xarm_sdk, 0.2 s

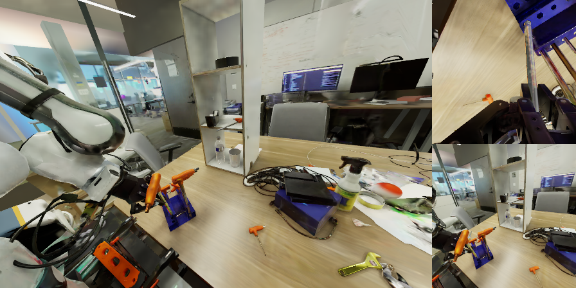R 298 19 195, 51 -30 -81, 77 58 26, 11. Camera 146 -367 552, 72 55 -42, 56 -82 -10
arm.set_servo_cartesian([298.4, 19.0, 194.8, 162.0, 31.9, 117.5])
arm.set_gripper_position(111)

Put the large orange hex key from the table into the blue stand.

arm.set_servo_cartesian([303.1, 27.6, 197.1, 167.1, 34.9, 119.8])
arm.set_gripper_position(0)
